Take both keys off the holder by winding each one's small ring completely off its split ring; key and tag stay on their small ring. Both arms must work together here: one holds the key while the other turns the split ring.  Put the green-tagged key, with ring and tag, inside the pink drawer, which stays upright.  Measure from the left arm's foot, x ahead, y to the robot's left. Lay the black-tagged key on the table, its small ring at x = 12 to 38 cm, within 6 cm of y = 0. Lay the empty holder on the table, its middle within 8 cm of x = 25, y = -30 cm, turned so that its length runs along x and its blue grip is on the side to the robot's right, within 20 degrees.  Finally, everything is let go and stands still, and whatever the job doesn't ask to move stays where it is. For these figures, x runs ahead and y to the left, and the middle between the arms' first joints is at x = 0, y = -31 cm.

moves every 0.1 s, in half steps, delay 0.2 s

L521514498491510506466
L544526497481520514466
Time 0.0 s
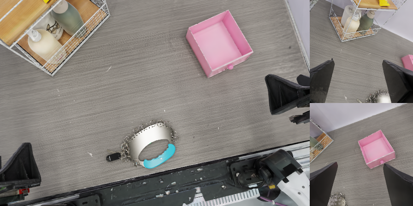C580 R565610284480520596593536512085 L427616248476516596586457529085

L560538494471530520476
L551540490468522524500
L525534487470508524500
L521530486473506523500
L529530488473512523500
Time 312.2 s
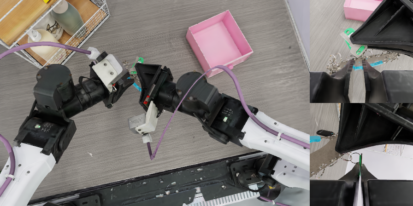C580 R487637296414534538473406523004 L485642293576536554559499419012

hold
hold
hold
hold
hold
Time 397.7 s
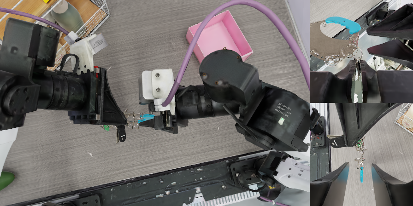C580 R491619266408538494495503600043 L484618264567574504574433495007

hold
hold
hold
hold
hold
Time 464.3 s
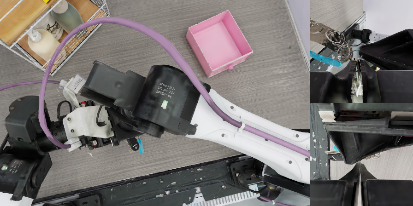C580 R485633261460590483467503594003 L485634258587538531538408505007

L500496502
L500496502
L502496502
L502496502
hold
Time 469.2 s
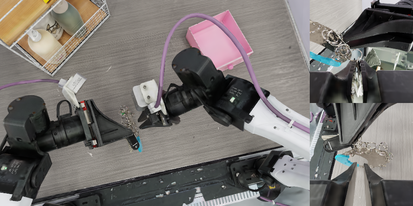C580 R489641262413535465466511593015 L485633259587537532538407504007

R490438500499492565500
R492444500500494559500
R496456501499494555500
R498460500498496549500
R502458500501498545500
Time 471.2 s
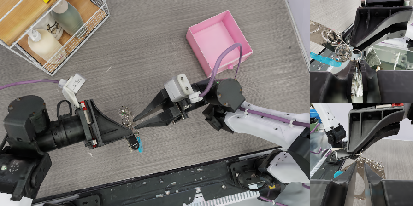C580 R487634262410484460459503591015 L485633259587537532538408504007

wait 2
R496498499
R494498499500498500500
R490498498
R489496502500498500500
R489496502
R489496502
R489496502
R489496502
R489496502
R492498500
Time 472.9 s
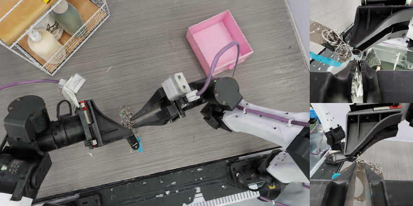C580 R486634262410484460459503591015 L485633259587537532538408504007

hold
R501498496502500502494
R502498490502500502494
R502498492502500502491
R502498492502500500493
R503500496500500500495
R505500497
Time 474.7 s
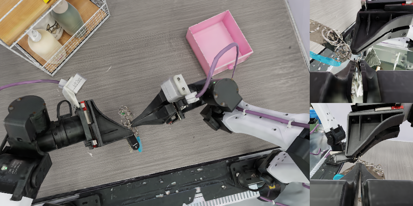C580 R486634262410484460459503591003 L485634259587537532538408505007

hold
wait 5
R500500498504500493490
R500498500507500485497
R500500500512500474498
R496500501513500466498
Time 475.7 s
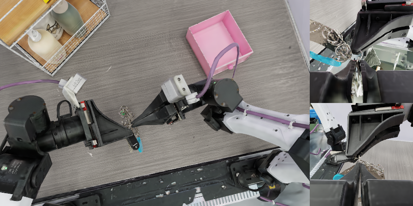C580 R486634261409485460460502591003 L485634259587537532538408504007

R491502504516500461498 L500502502500498502494
R489506504516502454498
R491516502517502446498
R494522499516504442498 L500502502499496504494
R500524498519504439498 L500502502499496504494
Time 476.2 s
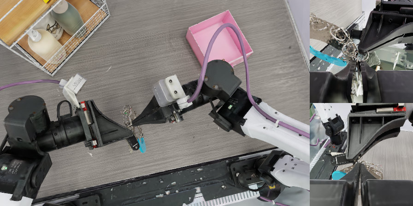C580 R486631262408505461461500592003 L485633258587537531537407504007

R503524495521502439498
R503522495521500439498 L500498498497498504494
R503526495519500439498
R503526495517500440498
R505522495516500442498 L502494498502498502494
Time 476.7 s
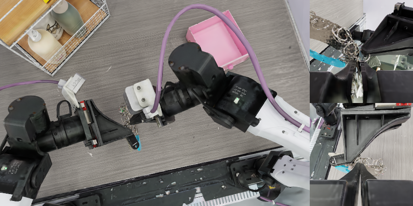C580 R485631262414538467464501593003 L485634259586538533539408506007

R507520497515500446498 L504490501
R507518497515500450498 L502488502
R508516500513500456498 L502490502
R508512502513502460498 L500494502
R508510502508502471498
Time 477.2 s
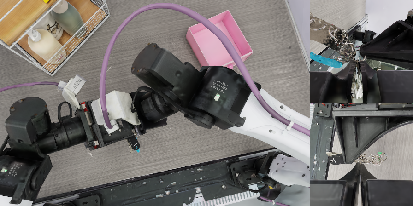C580 R484632261428564471465503594003 L485634259585540534540409507007

R504506501504500482498
R504506501502500490498
R500504502501500494498
R497504504
R495504503
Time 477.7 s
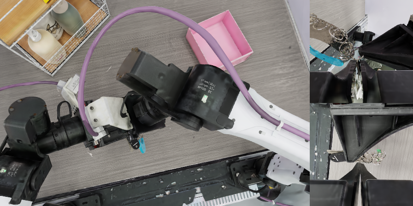C580 R486633261439575475466503594003 L485634259585540534541409507007

R495504503
R495504503
R497504504
R497504504
R497504504
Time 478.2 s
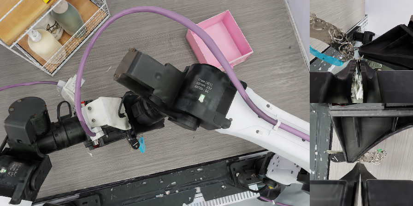C580 R485633261440576475466504594003 L485634259585540534541409507007

R499504504
R499504504
R499502504
R499504504
R499502504
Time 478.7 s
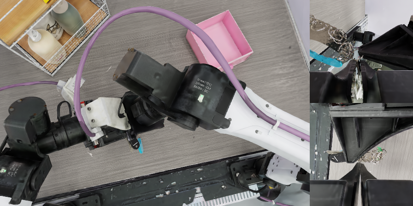C580 R485633261440576475466504594003 L485634259585540534541409507007

hold
hold
hold
hold
hold
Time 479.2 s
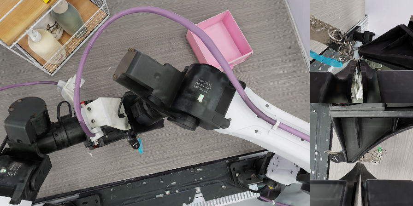C580 R485633261440576475465504594003 L485634259585540534541409507007

hold
hold
hold
hold
hold
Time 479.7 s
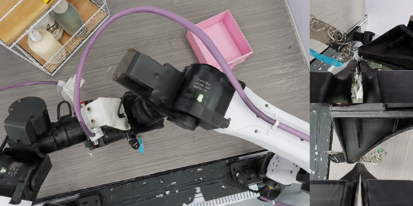C580 R485633261440576475465504594003 L485634259585540534541409507007

hold
hold
hold
hold
hold
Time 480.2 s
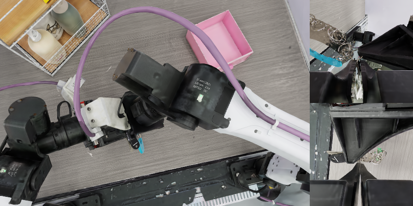C580 R485633261440576475465504594003 L485634259585540534541409507007

hold
hold
hold
hold
hold
hold
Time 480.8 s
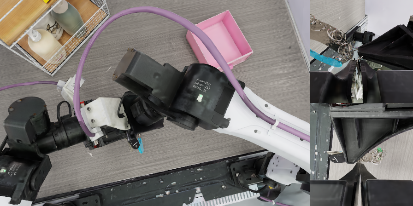C580 R485633261440576475465504594003 L485634259585540534540409507007

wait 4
R500502500500500500514
R502502500500500500514
R502500500496500507512
R501498496492498517500 L499504506
R500494492488496528500 L498506508499494504494
R500478492485496540500 L498506508499494504494
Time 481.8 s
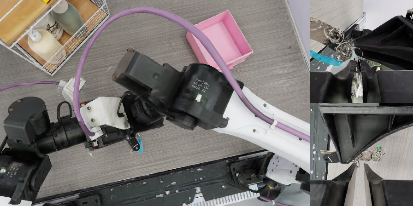C580 R485635262441577476466503594016 L486633258586538532539408506007

R497454485483492552500 L496508507499494506494
R494442478483490560500 L496508509499494506494
R491444474480488565500 L496508509499494506494
R490448471478488567500 L498508508499494506494
R487448473475488568500 L499506506499496504494
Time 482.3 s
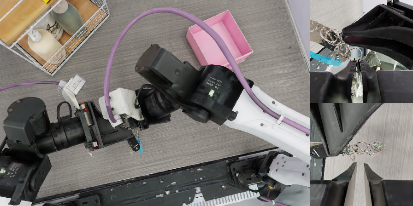C580 R488640265430567474468503595016 L486633258586538533539408505007

R487442475475486570500 L500504502
R487440475477486571500
R489436475477484571500
R491434474479484569500
R495430474482482568500
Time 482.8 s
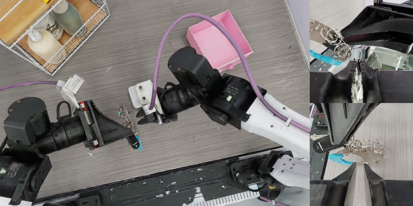C580 R488642265413539469469506595016 L485634259585540535541409506007

R499430475486482565500
R501432476489482561500
R503444476491482551500
R505454475491484545500
R509454475495486532500
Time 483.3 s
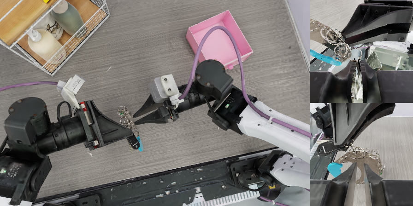C580 R486640265406506466467506594016 L485634259585540535541409507007

R511456476499488522500
R513462478503490515500
R512474480500490508500
R512486480500490502500
R512494482498490500500
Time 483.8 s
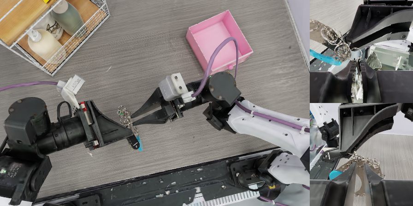C580 R486635264407490464463502593016 L485634259585540535541409507007

R509498486496492497500
R508496489
R504496493
R503494496
R502494498
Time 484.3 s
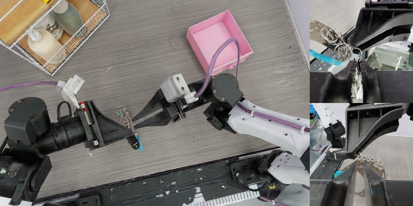C580 R487635262409489460460504591016 L485634259585540535541409507007

R500496500
hold
hold
hold
hold
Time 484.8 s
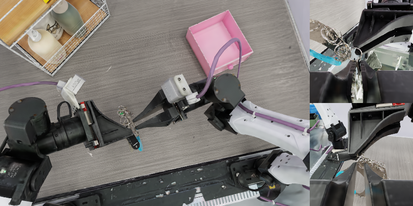C580 R487634262409489460459503591016 L485634259585540534541409507007

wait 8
R496502507
R496502511
R492500511499500504500
R490500508499500506500
R485498503498498510500
R484490499499498514500
R488484499501498513500
R492480500502500511500
R493478496502498509500
